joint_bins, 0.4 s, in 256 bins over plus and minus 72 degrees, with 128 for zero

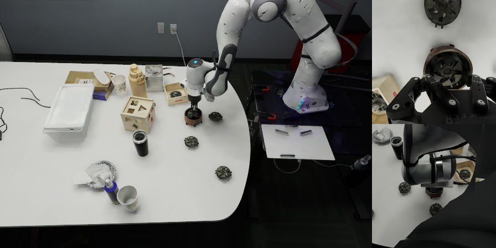R joints -4 44 3 -123 -12 167 8, 529 5 65, 0 0 -100, 0 100 0, 59. Camera 533 977 1140, 3 -64 -77, -100 -4 0

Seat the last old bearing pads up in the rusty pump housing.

128 128 128 128 128 128 128 53
